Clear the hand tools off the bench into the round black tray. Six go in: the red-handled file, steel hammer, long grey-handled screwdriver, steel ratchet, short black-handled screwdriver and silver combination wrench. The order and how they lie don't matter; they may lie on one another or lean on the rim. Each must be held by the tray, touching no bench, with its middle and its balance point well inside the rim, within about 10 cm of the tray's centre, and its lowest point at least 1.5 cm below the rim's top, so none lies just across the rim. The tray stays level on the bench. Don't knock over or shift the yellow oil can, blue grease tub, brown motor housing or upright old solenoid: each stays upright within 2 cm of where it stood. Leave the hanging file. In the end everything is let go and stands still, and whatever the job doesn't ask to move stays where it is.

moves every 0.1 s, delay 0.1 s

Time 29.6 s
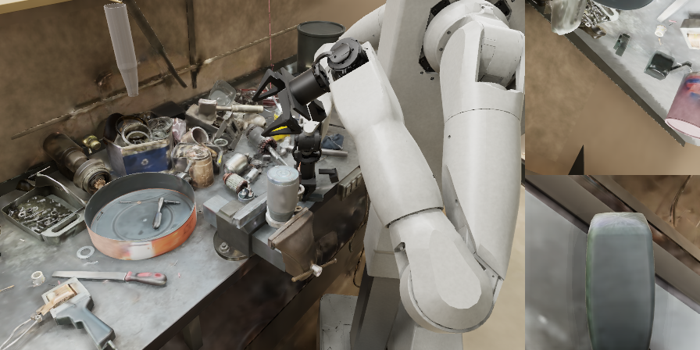C536 R534707502500600500493500400018e569634603 L497602443422561514519544412089e564627348

R497472501
R493468501
R492468501
R492468500
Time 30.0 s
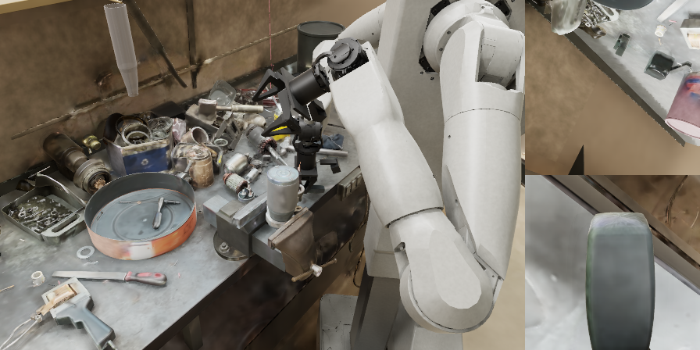C536 R533696501500600500494500400018e567632604 L497602443422561514519544412089e564627348

R490467499
R488468499e479480502
R487468499e476477502
R485468499
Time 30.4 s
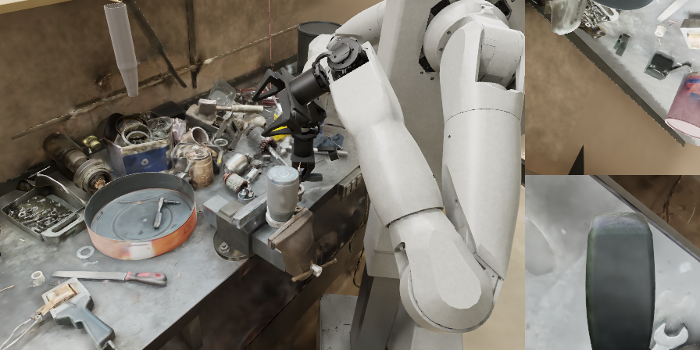C536 R530684501501600500493500400018e562627604 L497602443422561514519544412089e564627348

R485469499
R492482498e486486500
R498494499e491490501
R499498501
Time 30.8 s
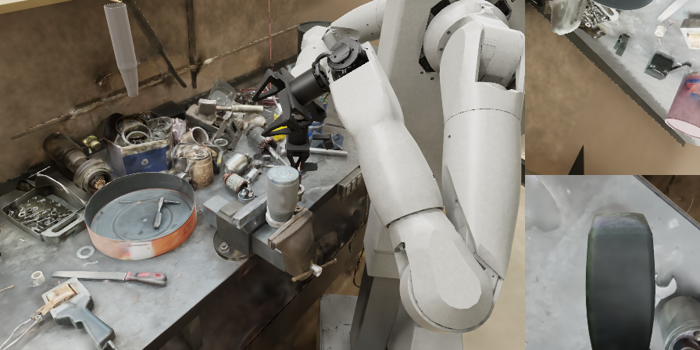C536 R526676501500600500494500400018e556621605 L497602443422561514519544412089e564627348

hold
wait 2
R492498498500503501490
R484498496500506502490
R473497493500509504490
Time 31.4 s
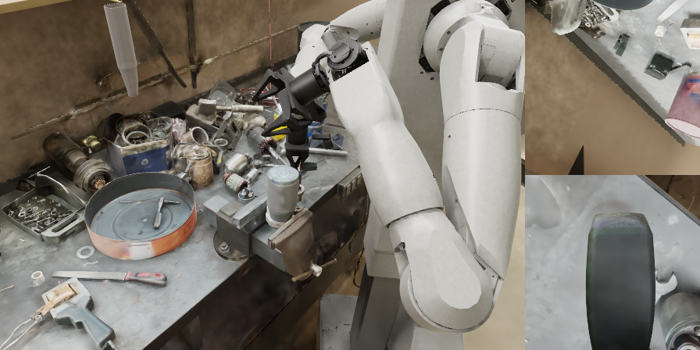C536 R524676500499600500489500401018e554620604 L497602443422561514519544412089e564627348

R467497491499510506490e480488491
R463496491499511506490e478485491
R459493493500511507490
R460494492499511507490
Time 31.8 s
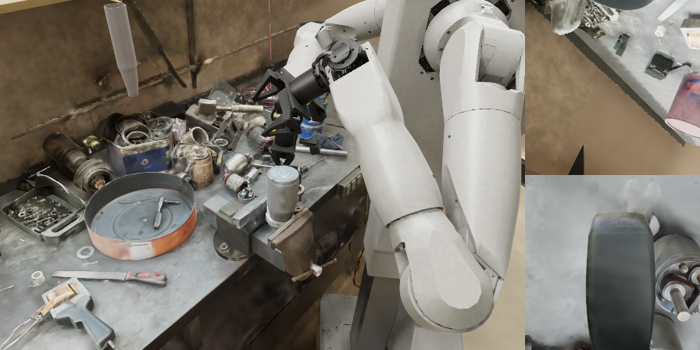C536 R510675498492600500474498404018e549618601 L497602443422561514519544412089e564627348

R465497490499511506490
R466498490498511505490e485494488
R465498490498511505490e484492488
R462495492498511506490
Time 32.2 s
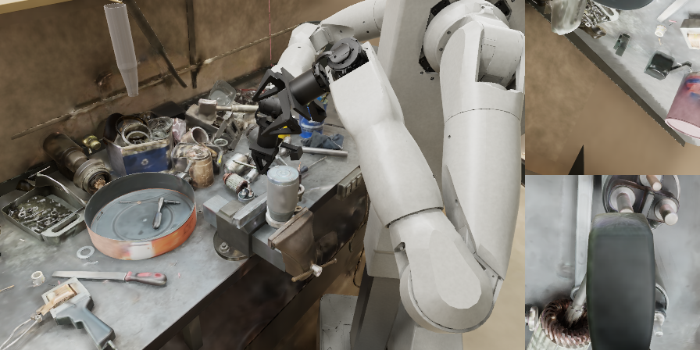C536 R497675494484599499459493409018e544617596 L497602443422561514519544412089e564627348

R463496492498511506490
R464497490498510506490
R465498490498511506490
R464498490497511506490
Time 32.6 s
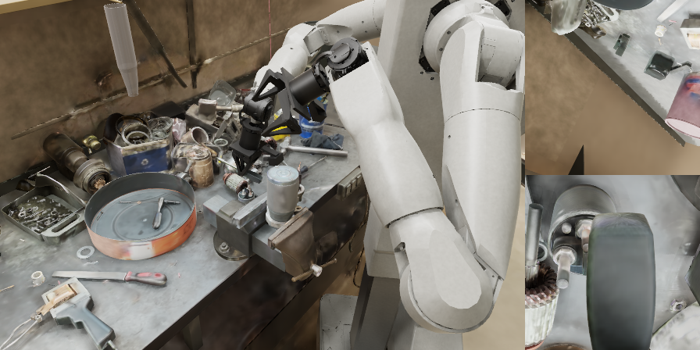C536 R482674492476597500445487417018e539617591 L497602443422561514519544412089e564627348

R464498490496510506490
R465499491496510506490
R466500491497511505490
R467501490497511505490
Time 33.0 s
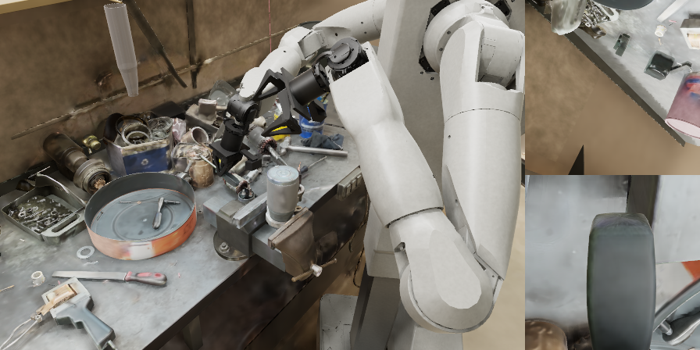C536 R467672489468595500435478428018e536618585 L497602443422561514519544412089e564627348

R466501489496510505490
R466500489495510505490
R466501491495511505490
R466501491496510505490
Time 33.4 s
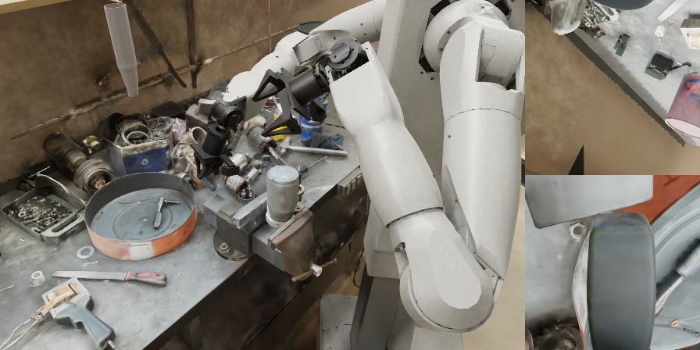C536 R453672486461592499427468440018e533620577 L497602443422561514519544412089e564627348

R467502490496510505490
R466501489495510505490
R466500489494510505490
R467501490494510505490
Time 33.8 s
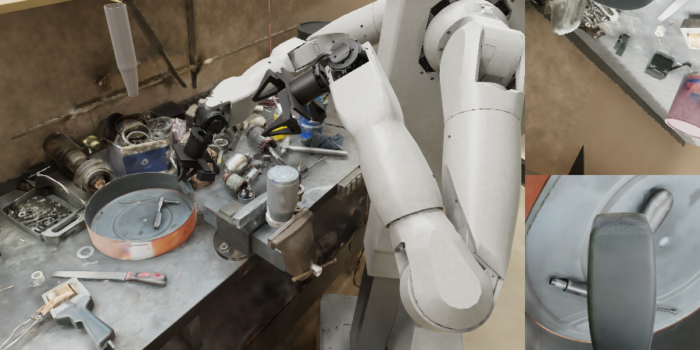C536 R438672483454589499422458454018e531622569 L497602443422561514519544412089e564627348

R468502489495510505490
R468503489495510505490
R468501488494509505490
R467500488493509505490
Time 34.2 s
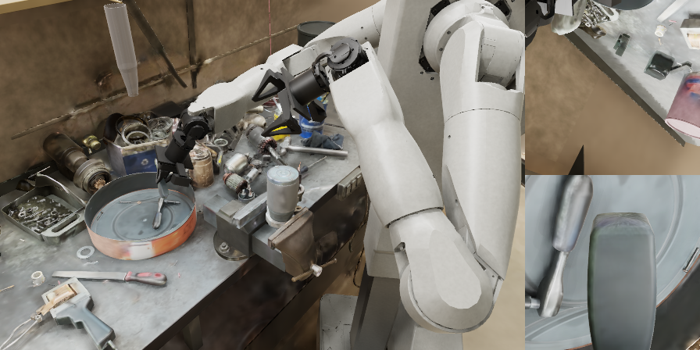C536 R424672480446584499420449469018e529624559 L497602443422561514519544412089e564627348

R467501490493509504490
R469505489494509504490
R470508488494509504490
R472514487493508503490
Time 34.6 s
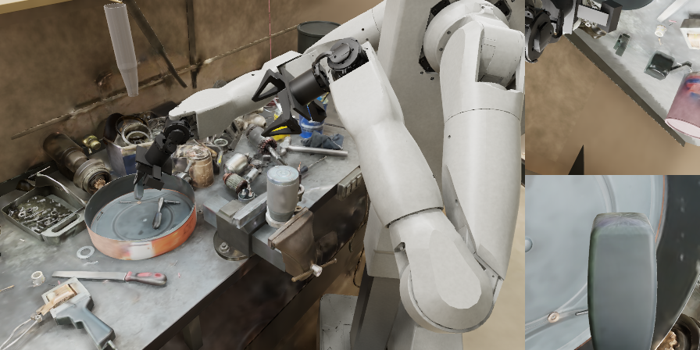C536 R410672478440580499421440485018e527625547 L497602443422561514519544412089e564627348

R474519488493508503490
R481528490495506502490
R488534490497503501490
R495539492498501500490
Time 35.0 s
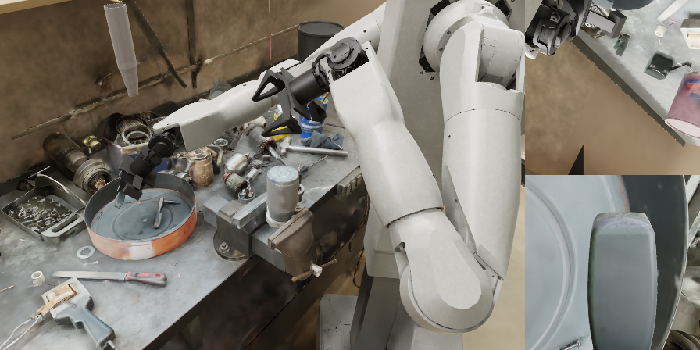C536 R400681476435576500424435497018e527627533 L497602443422561514519544412089e564627348

R499537495
R501524497
R501519497
R500517497
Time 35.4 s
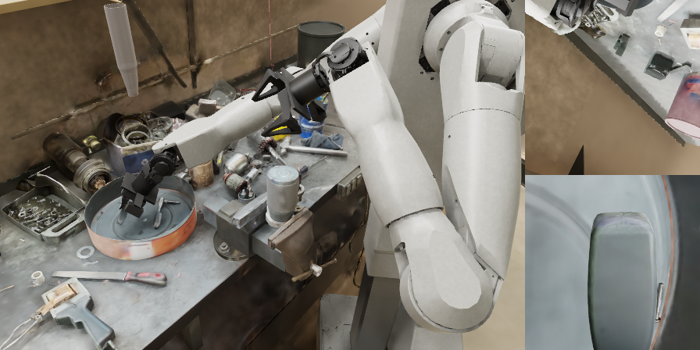C536 R400693475436577500423436498018e528628525 L497602443422561514519544412089e564627348

R500516496
R501515497
R502509497
R502507497
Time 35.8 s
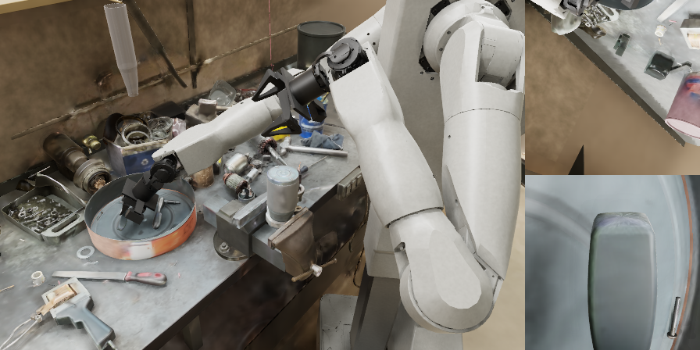C536 R399698475436577500423436498018e529628521 L497602443422561514519544412089e564627348

R500508499
R500508499
R501507497
R500507498
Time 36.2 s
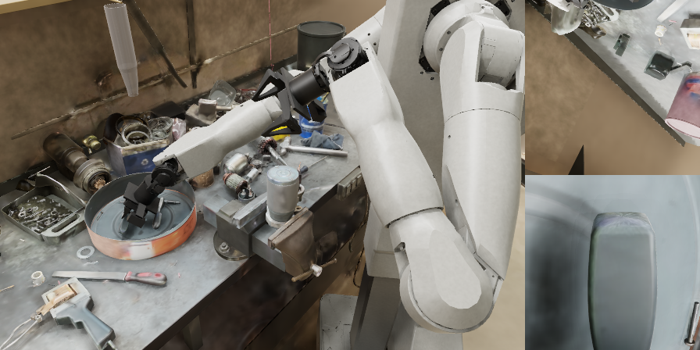C536 R399701476436577500423436498018e529627519 L497602443422561514519544412089e564627348

R500507496
R500504497
R500501497
hold
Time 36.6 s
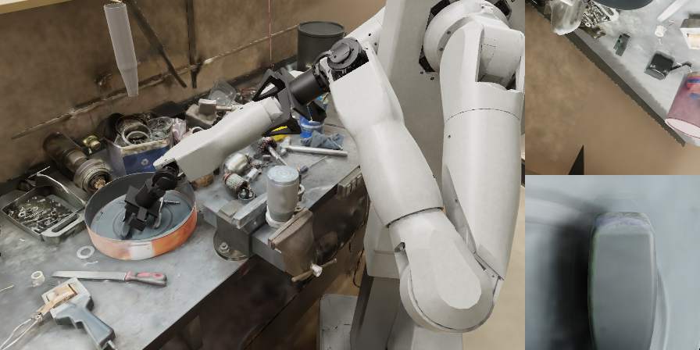C536 R400703475436577500423436498018e529627517 L497602443422561514519544412089e564627348

R500499498
R500499498
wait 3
R500500499500501500515
R500500500500501500515
R500499499500500500513
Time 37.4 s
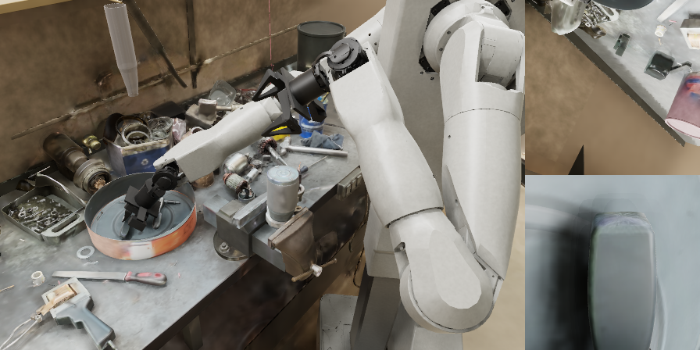C536 R400703474436577499423436498029e529627517 L497602443422561514519544412089e564627348

hold
hold
hold
hold
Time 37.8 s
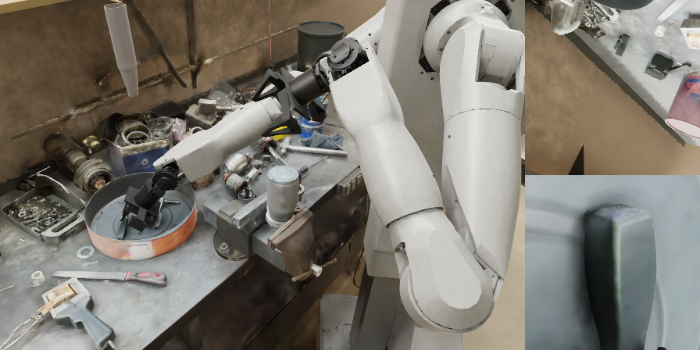C536 R400703474436577499423436498031e529628519 L497602443422561514519544412089e564627348

R506494501
R511486501
R514478504
R517477510
R511473510
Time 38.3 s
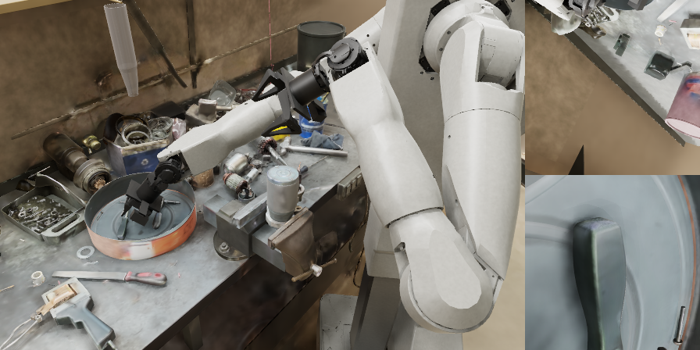C536 R405693472436577498423436498031e530631528 L497602443422561514519544412089e564627348

R503468507
R500463503501500501511
R499458501501499502511
R505461505502496501506
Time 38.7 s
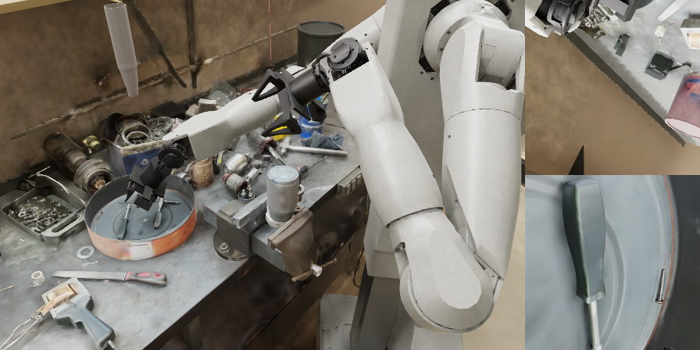C536 R407681473436577498423436498040e530630539 L497602443422561514519544412089e564627348

R513467511504494500500
R520479522507492499500
R524487526509490499500
R527494526509488498500
